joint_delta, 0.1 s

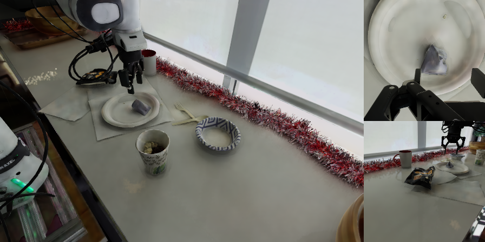R joints -10 -8 13 -150 3 143 59, 426 21 106, 0 1 -100, 85 53 0, 70. Camera 132 -534 494, 52 53 -68, 73 -68 3

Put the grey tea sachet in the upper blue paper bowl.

R489529503500487526565499
